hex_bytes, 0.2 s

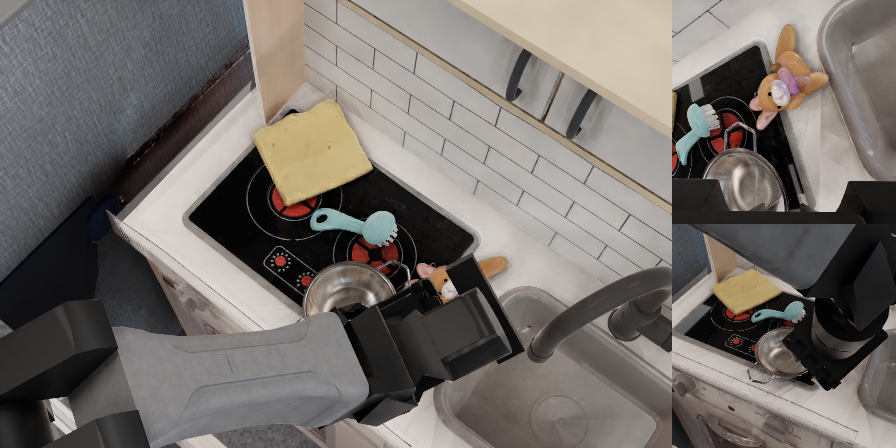R 34 822 242, 17 84 51, 49 38 -78, 31. Camera 854, 0 91 41, 100 0 0

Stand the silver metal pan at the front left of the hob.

8048017FF80080080094E
